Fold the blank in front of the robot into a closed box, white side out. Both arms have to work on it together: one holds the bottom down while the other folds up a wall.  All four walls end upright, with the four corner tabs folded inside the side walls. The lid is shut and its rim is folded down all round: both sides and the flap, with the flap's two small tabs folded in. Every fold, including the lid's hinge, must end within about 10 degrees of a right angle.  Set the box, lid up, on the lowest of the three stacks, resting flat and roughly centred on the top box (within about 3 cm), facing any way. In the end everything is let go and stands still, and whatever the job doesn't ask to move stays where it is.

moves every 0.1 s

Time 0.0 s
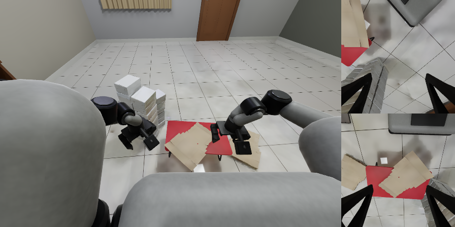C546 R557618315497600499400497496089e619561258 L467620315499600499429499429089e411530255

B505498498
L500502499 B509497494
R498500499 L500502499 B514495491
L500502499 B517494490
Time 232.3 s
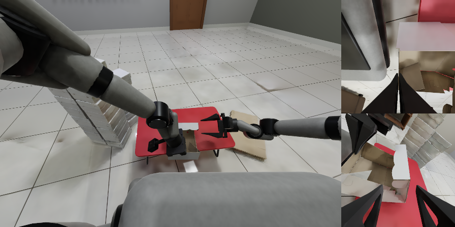C545 R534609335405528514497448585055e610539279 L513622309535594499498502600001e448509291

R491498501
R491499501
R491498501
R492498501
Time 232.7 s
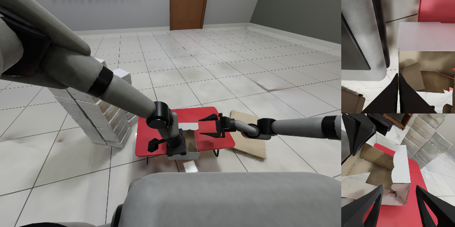C545 R532609335405528514497448585055e609539280 L513622309535594499498502600001e448509291

R492499501
R492499501
R494499501
R494499501
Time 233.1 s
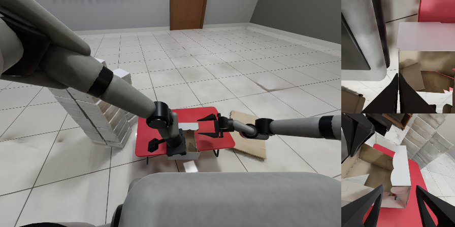C545 R530610336405528514497448586055e609540281 L513622309535594499498502600001e448509291

R493499501
R492499501
R492499501
R494498500
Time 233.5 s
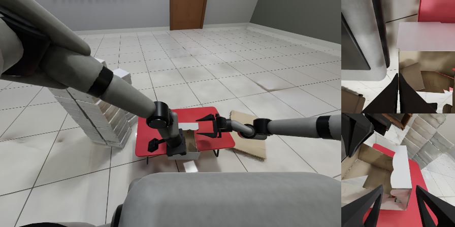C545 R529610336405528514497448586055e609540281 L513622309535594499498502600001e448509291

R496498500
R497497501500500501495
R497498501500500501495
R497497501500500501494
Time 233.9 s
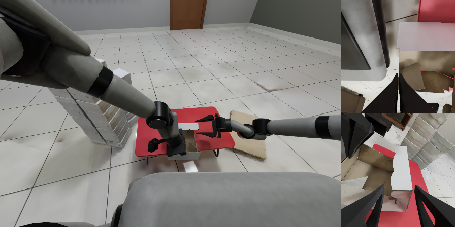C545 R528610336405527513497448586051e608541281 L513622309535594499498502600001e448509291

R498498501500500501494
R499498501500501500494
R499498501500501500494
R500498500500500500494
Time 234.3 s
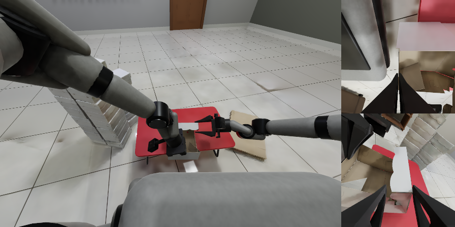C545 R528610336405527514498448586042e608541282 L513622309535594499498502600001e448509291

R501499500500500500494
R501499500500500500494
R500499500500500500494
R501499500500500500494
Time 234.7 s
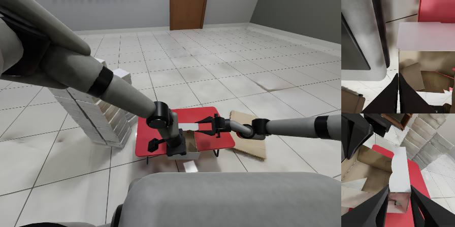C545 R528610336405527514498448586035e608541282 L513622309535594499498502600001e448509291

R501499500500500500494
R500499500500500500495
R500499500500500500495
R500499499500500500507
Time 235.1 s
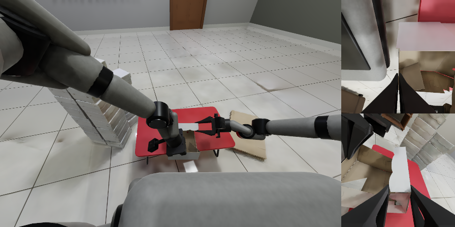C545 R528610336405527514498448586034e608541282 L513622309535594499498502600001e448509291

hold
hold
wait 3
R500494501495500500500
R500488502490500500500
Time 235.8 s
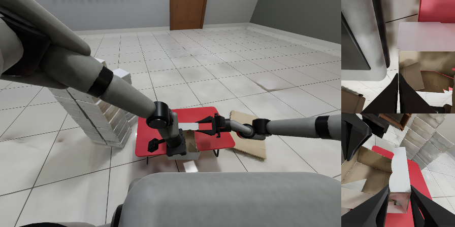C545 R528609336405527513499453588034e608540281 L513622309535594499498502600001e448509291

R499487501492499500500
R499487501492499499500
R499486501489499499500
R499489500493499500500
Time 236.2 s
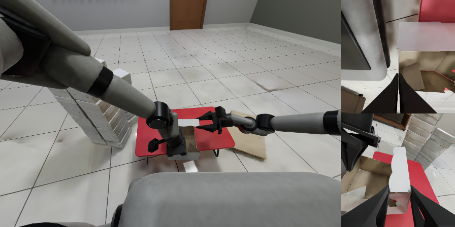C545 R528604337405529510499464593034e609535280 L513622309535594499498502600001e448509291

R499489500493499500500
R499488500489499500500
R499486500487499499500
R499487499487499499500
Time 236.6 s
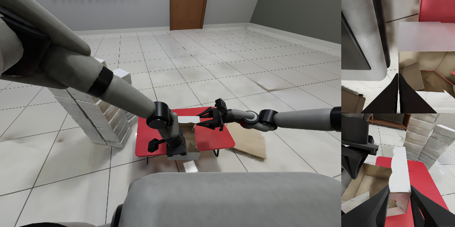C545 R528600337405530505498479598034e609532279 L513622309535594499498502600001e448509291

R499488499487499499500
R499490499487499500500
R499492498487499500500
R499492498487499500500
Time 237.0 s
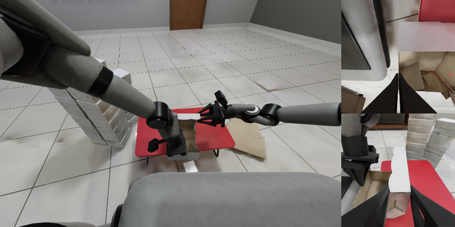C545 R528597338405531499498497600034e609529278 L513622309535594499498502600001e448509291

R499493498487499500500
R499495498487499499500
R499497496493499499500
R499498494e504501496
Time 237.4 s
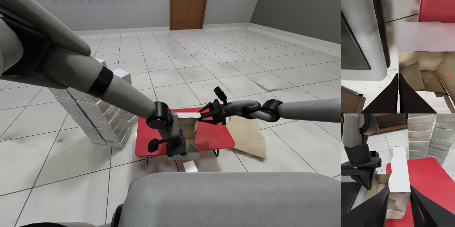C545 R528595337405531495498510600034e609527277 L513622309535594499498502600001e448509291

R499499493e504501495
R499500494
R499499495
R499500496
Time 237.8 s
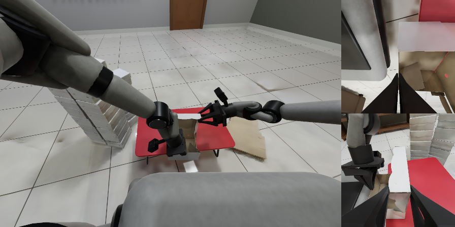C545 R528595335405531495498510599034e610527276 L513622309535594499498502600001e448509291

R499500497
R499500498
R499500498
R499500498
R499500498
R499500498
hold
R499500499499500500518
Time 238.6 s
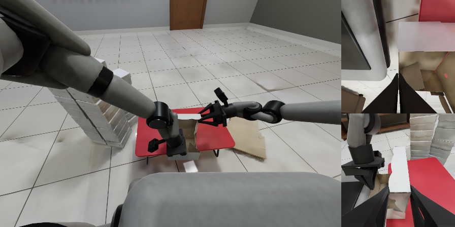C545 R528595335405531495498510599037e610527276 L513622309535594499498502600001e448509291

R500500499499500500518
R500499500500500500512
R501498502
R500498501
R500498501
R500498501
R500498501
R500498501
R506496501
R512495501
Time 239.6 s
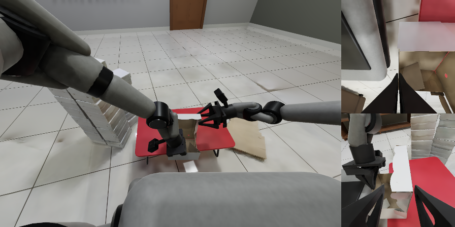C545 R528595334405532494497511599050e610527275 L513622309535594499498502600001e448509291

R516494502
R514494503
R514493504
R516493504
